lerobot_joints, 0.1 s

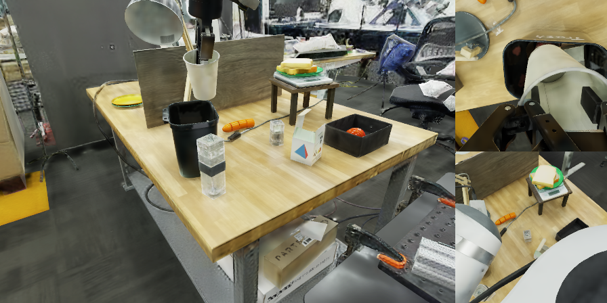R joints 3 13 16 -114 -9 140 -45, 625 197 291, 24 2 -97, -89 40 -21, 50. Camera 1 554 420, 73 -50 -46, -58 -82 -4
{"j1.pos": 2.9, "j2.pos": 12.7, "j3.pos": 15.9, "j4.pos": -113.8, "j5.pos": -9.4, "j6.pos": 140.0, "j7.pos": -44.8, "grip.pos": 56}

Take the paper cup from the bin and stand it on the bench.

{"j1.pos": 3.0, "j2.pos": 13.1, "j3.pos": 15.9, "j4.pos": -113.5, "j5.pos": -9.5, "j6.pos": 140.2, "j7.pos": -44.7, "grip.pos": 58}
